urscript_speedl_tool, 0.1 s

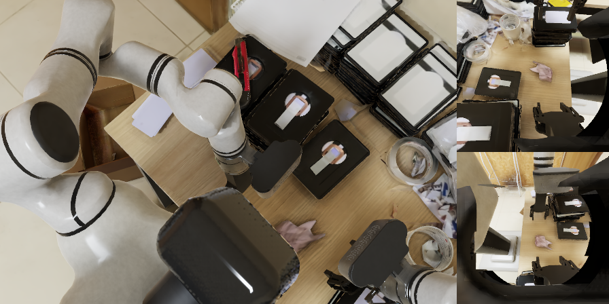R 194 843 81, -28 92 27, 69 -1 73, 61. L 33 935 219, 16 97 -18, -65 -4 -76, 61. Camera 1011, 0 95 31, 100 0 0

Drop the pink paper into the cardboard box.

speedl(in_tool([-0.087, 0.029, -0.105, 0.04, 0.17, -0.01]), a=5) # right
rq_move(1) # right
speedl(in_tool([0.101, 0.001, 0.036, 0.10, 0.19, -0.02]), a=5) # left
rq_move(0) # left
